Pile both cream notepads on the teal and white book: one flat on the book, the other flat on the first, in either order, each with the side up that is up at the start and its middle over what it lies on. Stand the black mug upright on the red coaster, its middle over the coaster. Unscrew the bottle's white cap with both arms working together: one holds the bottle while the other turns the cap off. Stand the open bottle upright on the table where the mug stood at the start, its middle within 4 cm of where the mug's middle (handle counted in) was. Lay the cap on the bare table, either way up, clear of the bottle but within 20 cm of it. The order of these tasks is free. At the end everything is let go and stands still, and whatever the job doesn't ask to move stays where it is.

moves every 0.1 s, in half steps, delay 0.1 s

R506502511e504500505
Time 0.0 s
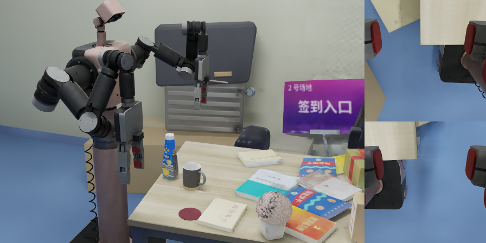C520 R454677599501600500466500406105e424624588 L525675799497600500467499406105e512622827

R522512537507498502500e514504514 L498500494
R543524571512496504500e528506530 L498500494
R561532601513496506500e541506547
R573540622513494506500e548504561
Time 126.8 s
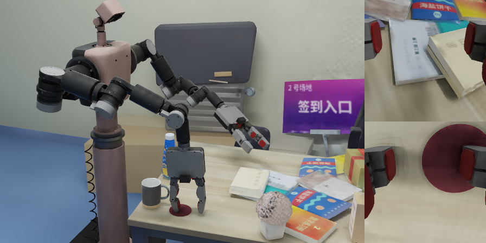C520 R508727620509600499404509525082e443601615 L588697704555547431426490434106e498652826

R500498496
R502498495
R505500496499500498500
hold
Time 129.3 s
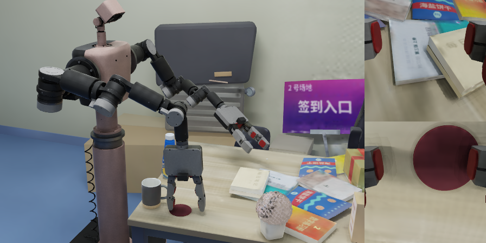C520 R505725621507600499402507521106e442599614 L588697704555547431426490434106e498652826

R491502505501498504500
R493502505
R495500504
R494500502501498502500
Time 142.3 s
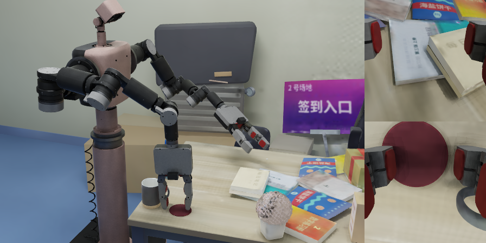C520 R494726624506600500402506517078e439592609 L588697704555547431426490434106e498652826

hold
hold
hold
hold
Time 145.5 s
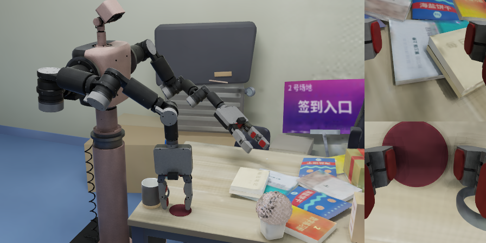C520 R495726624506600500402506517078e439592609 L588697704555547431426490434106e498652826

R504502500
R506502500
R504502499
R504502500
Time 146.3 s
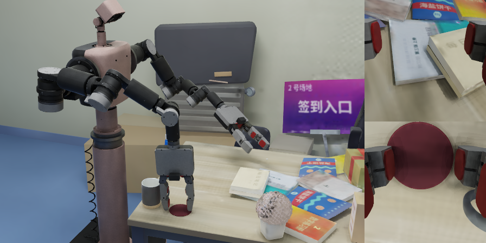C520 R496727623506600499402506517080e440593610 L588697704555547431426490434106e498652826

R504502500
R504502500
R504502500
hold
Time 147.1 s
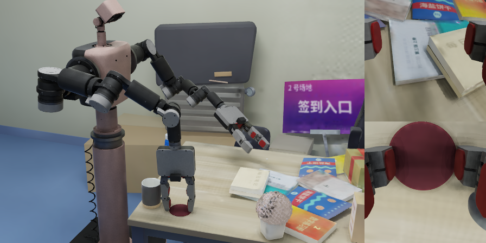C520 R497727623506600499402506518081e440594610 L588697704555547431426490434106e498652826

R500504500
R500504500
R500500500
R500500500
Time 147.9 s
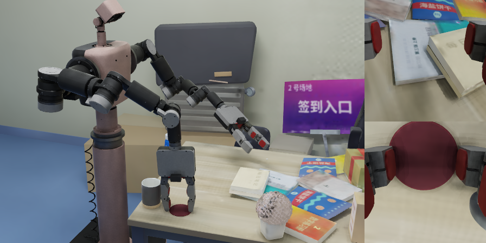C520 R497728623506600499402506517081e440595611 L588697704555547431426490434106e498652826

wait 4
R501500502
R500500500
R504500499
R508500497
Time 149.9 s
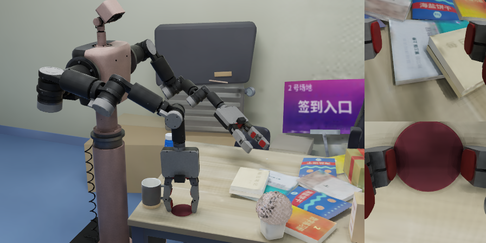C520 R501728622506600499402506518081e442598613 L588697704555547431426490434106e498652826

R506500498
R506500498
R506500498
R504500499
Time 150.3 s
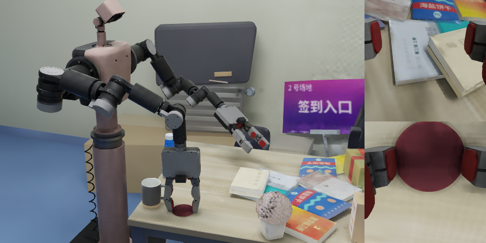C520 R502728622506600499402506518081e442599614 L588697704555547431426490434106e498652826

R504502500
R506502498
R506500498
R504500499
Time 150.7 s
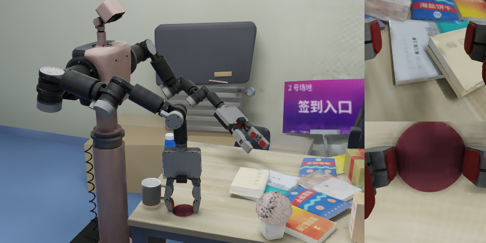C520 R503728622506600499402506518081e443600614 L588697704555547431426490434106e498652826

hold
hold
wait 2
R504500499
R508500499
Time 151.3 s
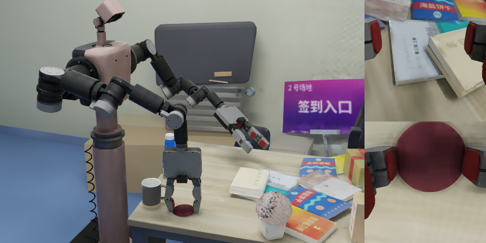C520 R503728622506600499402506518081e443601615 L588697704555547431426490434106e498652826

R512500498
R509500497
R504500505
R498500511
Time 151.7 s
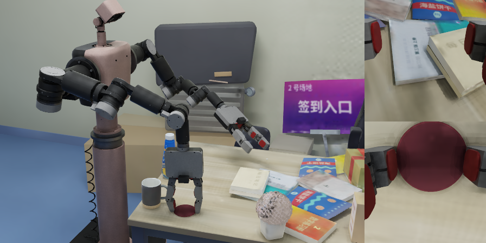C520 R505728621505600499402505517081e443602616 L588697704555547431426490434106e498652826

R495500508499506498500
R492498503499512498500
R494498502499524498500
R497500503500532500500
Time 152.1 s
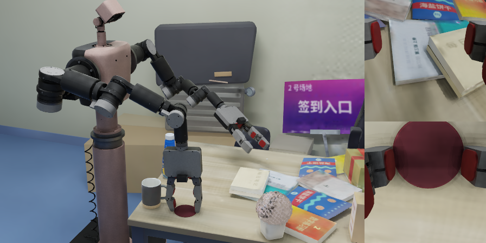C520 R504728623507600498403507525081e443600616 L588697704555547431426490434106e498652826

R500498500499534498500
R503498501499536498500
R501500502499534498500
R503500501499534498500
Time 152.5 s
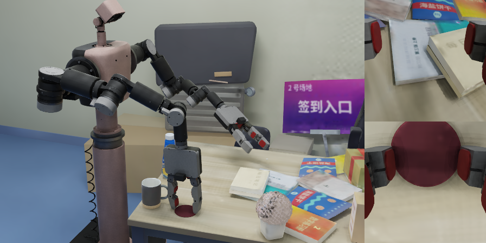C520 R504727623507600496414508550080e443599617 L588697704555547431426490434106e498652826

R501500502499534498500
R503500501499536498500
R501500502500536500500
R503502503500534500500
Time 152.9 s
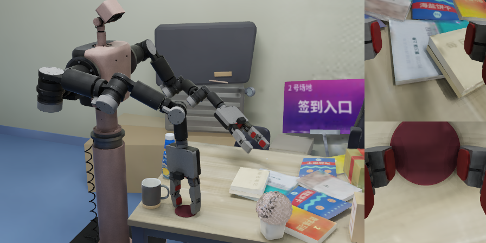C520 R505727623507600494431509572080e444599619 L588697704555547431426490434106e498652826

R504502500500518500500
R505502496
R506502493
R506500493
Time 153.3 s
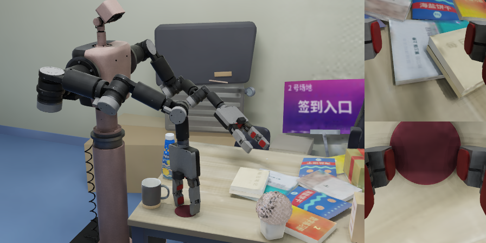C520 R505728623506600494440509580081e444600621 L588697704555547431426490434106e498652826

R505500492
R505500492
R506500493
R505502492
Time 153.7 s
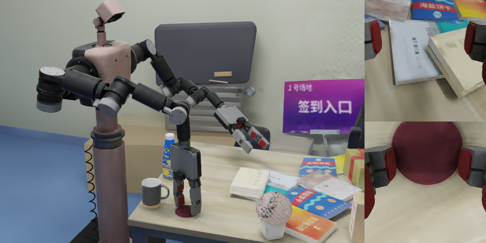C520 R506727622506600494440508580081e444602621 L588697704555547431426490434106e498652826

R505502492
R506500493
R506500493
R505500492
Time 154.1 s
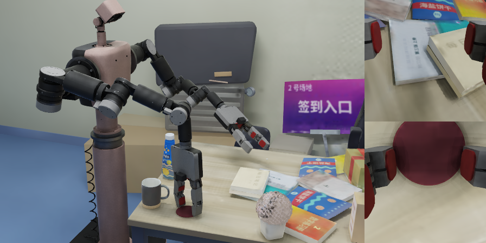C520 R507727620506600494440508580081e445604622 L588697704555547431426490434106e498652826

R505502492
R507502491
R502500499
R496500506
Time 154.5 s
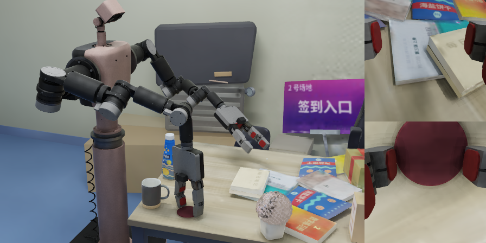C520 R508728619506600494440508579080e445606623 L588697704555547431426490434106e498652826

R495500504
R495498504
R496494506
R497490503500500500528
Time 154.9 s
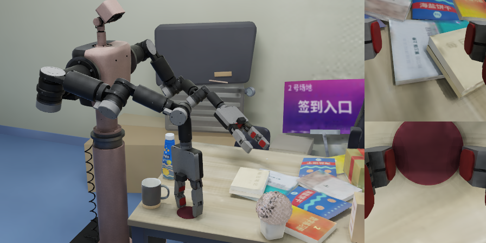C520 R507727620506600494440509579080e445604622 L588697704555547431426490434106e498652826

R500486500500500500528
R502482499500500500508
R500482500
R500490500
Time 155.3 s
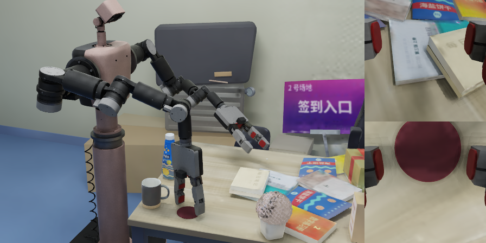C520 R507724620506600494440509579106e444601622 L588697704555547431426490434106e498652826

hold
hold
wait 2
R499498498500496500500e499498498
R492492490498486501500e497486491
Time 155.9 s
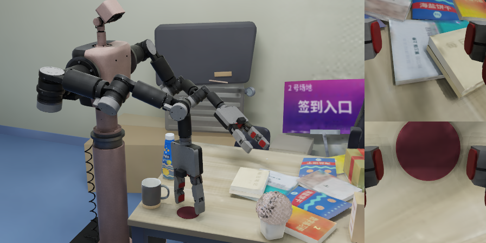C520 R507723620506600494439509579106e444600621 L588697704555547431426490434106e498652826

R484482480495474504500e493474481
R478472474495462504500e488462474
R473464474495452504500e479446467
R464456473495446504500e474440463
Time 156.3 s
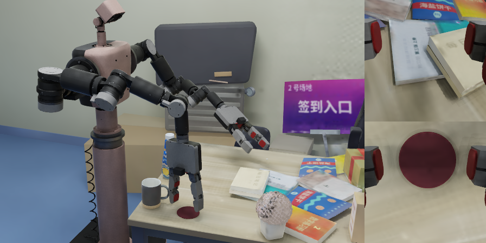C520 R503719616505600492422509562106e442593617 L588697704555547431426490434106e498652826

R460452478495440504500e466434459
R457446488497434503500e460434459
R456444497496432501500e451434460
R456444508497434499500e446436464
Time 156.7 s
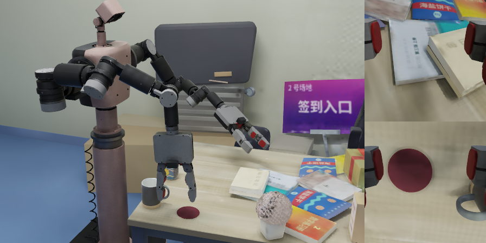C520 R494708612507599491402508517106e434580608 L588697704555547431426490434106e498652826

R458446518499434498500e443440468
R459450521499438496500e445448471
R462454525499444496500e449456476
R470462524499454496500e457468482
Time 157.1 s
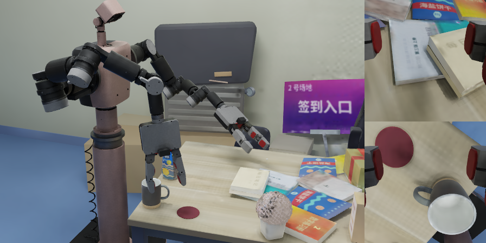C520 R484697616512599494406510468106e423568602 L588697704555547431426490434106e498652826

R478472521499466496500e467476486
R486484514499480498500e480486492
R495494504499494498500e492496496
hold
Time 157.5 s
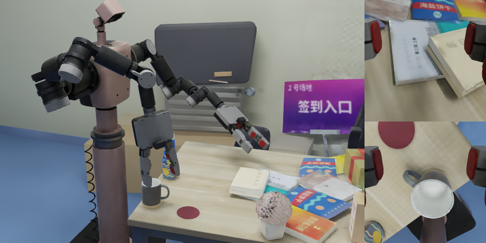C520 R480693620515599496415511448106e417563599 L588697704555547431426490434106e498652826

hold
hold
hold
R496504506498488501500e501500502
R483514523494462500500e503496508
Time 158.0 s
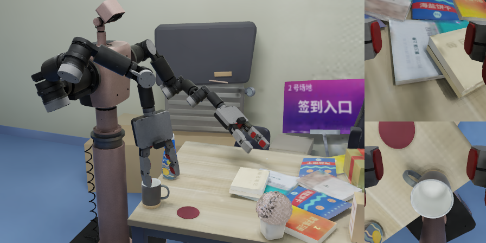C520 R480693620516599496416511447106e417563599 L588697704555547431426490434106e498652826

R466522542487434500500e504490516
R452528556486416503500e504488522
R445528560486412503500e505488524
R446524552490426502500e503488520
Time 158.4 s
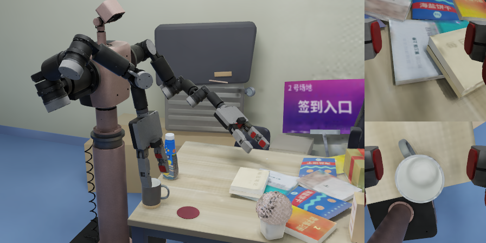C520 R472697630517598496455505411106e417561602 L588697704555547431426490434106e498652826

R462516535494454502500e502494512
R487504511498484501500e502498506
R500500504
hold
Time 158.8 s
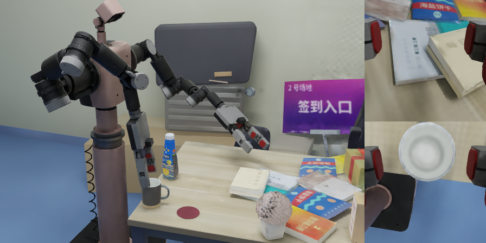C520 R466700636517598498482501402106e417560605 L588697704555547431426490434106e498652826

hold
hold
R502512499
R504524499
R502528499
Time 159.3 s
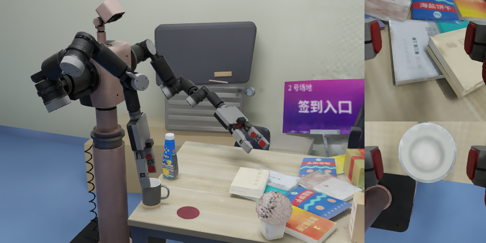C520 R467702636518598498482501402106e418560605 L588697704555547431426490434106e498652826

R502526499
R502522499
R504522499
R504526499
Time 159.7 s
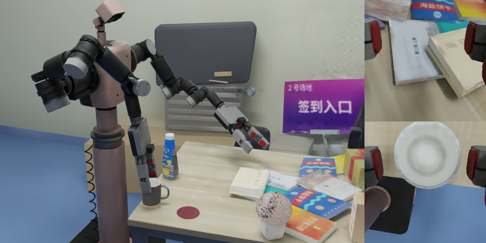C520 R467707636517598498482501402106e421563606 L588697704555547431426490434106e498652826

R504526499
R502522499
R502520499
R502516499
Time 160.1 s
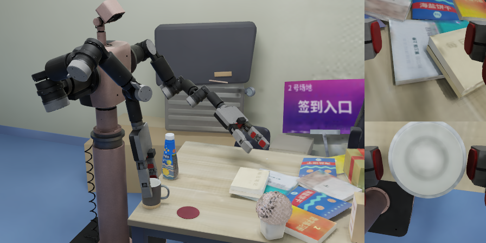C520 R468712636517598498482501402106e424566607 L588697704555547431426490434106e498652826

R500506500498500501460
R500500500500500500460
R501500502500500500460
R500500500500500500460
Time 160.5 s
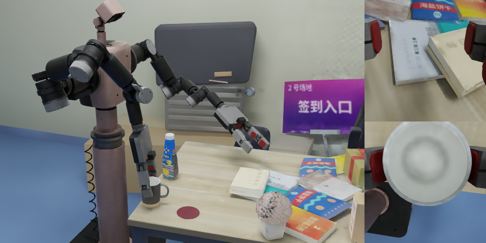C520 R468714635517598497482500402066e425567607 L588697704555547431426490434106e498652826

R500500500500500500460
R500500500500500500460
R500500500500500500460
hold
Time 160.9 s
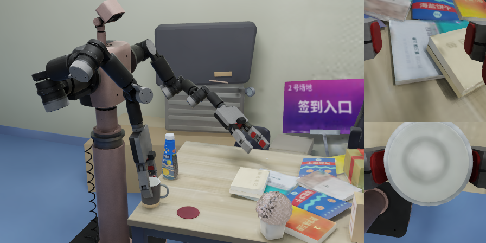C520 R468714635517598497482500402066e425566607 L588697704555547431426490434106e498652826

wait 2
R500464500
R500430500
R504456500
R504490499
hold
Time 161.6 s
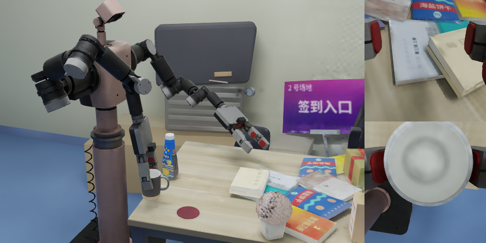C520 R469705635517598497482500402066e421563606 L588697704555547431426490434106e498652826

hold
R506500498e503502501
R526500490497500499490e509508501
R552502479497502497490e518518502
R569506473497504499490e526526501
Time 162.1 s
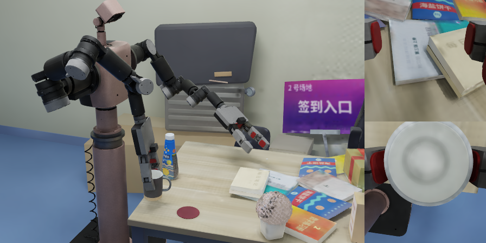C520 R473705633518598496481499402066e422564606 L588697704555547431426490434106e498652826

R580506468497506499490e531534503
R584506467497508499490e534538505
R582506468497508499490e534542505
R575508472500508500490e532544505
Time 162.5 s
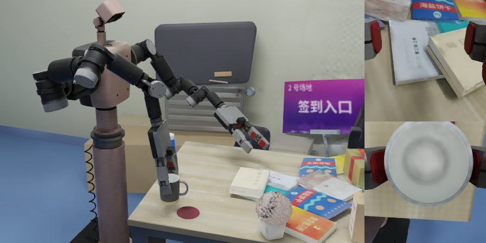C520 R490706626519598493477497403066e429571607 L588697704555547431426490434106e498652826

R564512477503508501490e530544506
R553512481505508502490e525540506
R539510486505506502490e518534504
R527508488504506500490e513526501
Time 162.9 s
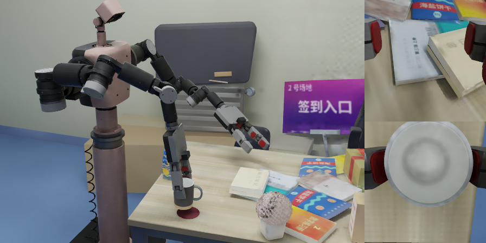C520 R503708621517598494472499404066e435580608 L588697704555547431426490434106e498652826

R515506494e507516502
R505502496e503506503
hold
hold
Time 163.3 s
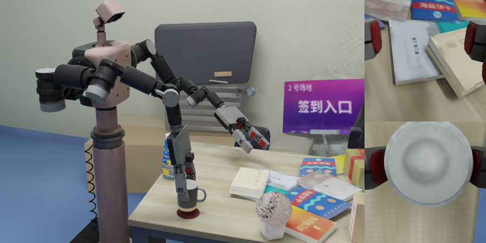C520 R506709621517598495470501405066e436583608 L588697704555547431426490434106e498652826

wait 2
R500502500
R500504500
R500504500
R500506500
R500506500
R500506500
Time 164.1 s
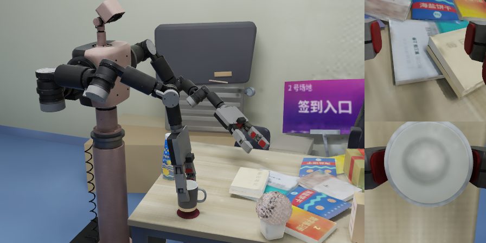C520 R506709621517598495470501405066e436583608 L588697704555547431426490434106e498652826

R500506500
R500504500
R500504500
R500506500
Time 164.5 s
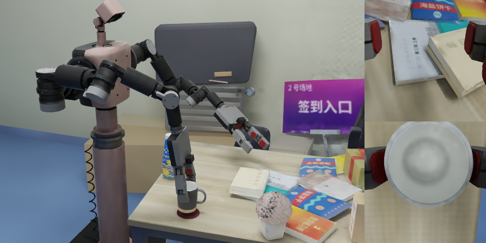C520 R506711621517598496470501405066e436584608 L588697704555547431426490434106e498652826

R500506500
R500504500
R500504500
R500506500
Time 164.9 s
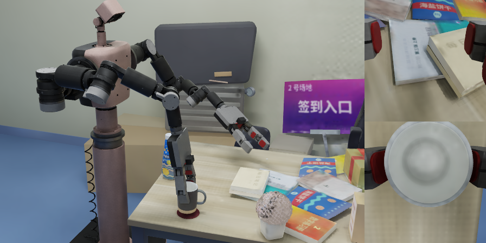C520 R506712621517598496470501404066e437585608 L588697704555547431426490434106e498652826

R500504500
R500504500
R500504500
R500504500
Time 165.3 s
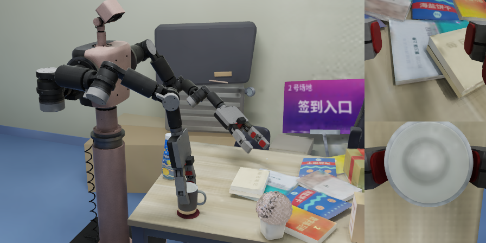C520 R506712621517598496470501405066e437585608 L588697704555547431426490434106e498652826

R500504500
R500504500
R500506500
R500504500
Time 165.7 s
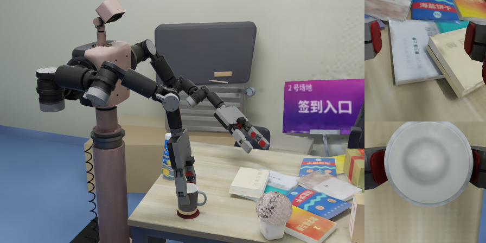C520 R506713621517598496470501405066e437585608 L588697704555547431426490434106e498652826

R500504500
R500506500
R500504500
R500504500
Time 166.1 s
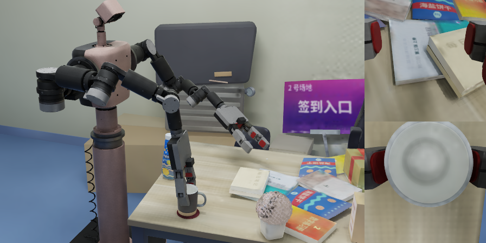C520 R506714621517598496470501405066e437586608 L588697704555547431426490434106e498652826

R500504500
R500504500
R500500500
R500500500
hold
R500498500
R498498501
hold
R500500500500500500540
R500498500500500500540
R500498500500500500540
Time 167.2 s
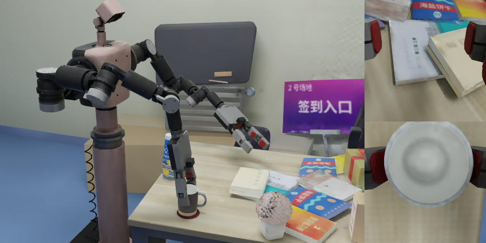C520 R507714620517598495470501405080e437586608 L588697704555547431426490434106e498652826

R500500500500500500513
R498500501500500500513
R500498500
hold
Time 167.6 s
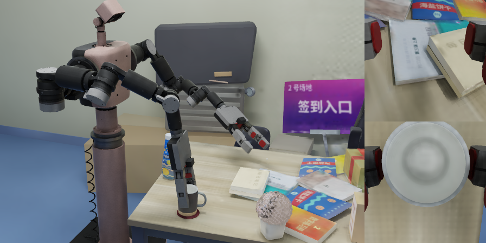C520 R506714621517598496471501404106e437586608 L588697704555547431426490434106e498652826

R500498500
R498488501
R496480501
R496466500
R494454500
